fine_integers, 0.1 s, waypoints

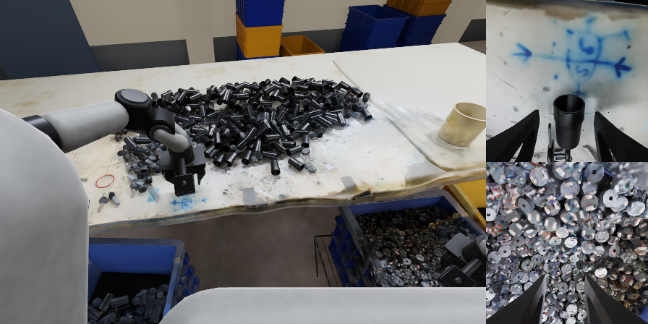R 276 -425 390, -1 1 -100, 85 52 0, 33. L 477 204 487, -1 1 -100, -22 97 1, 49. Base. Camera 65 58 972, 71 0 -71, 0 -100 0
27562,-42468,38983,-15352,-27301,-28,3337,47695,20383,48723,3505,-31178,-150,4867,0,0,0

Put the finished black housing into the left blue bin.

27578,-42405,38968,-15334,-27304,6,3384,47828,20288,48639,3509,-31177,-184,0,-80,58,0
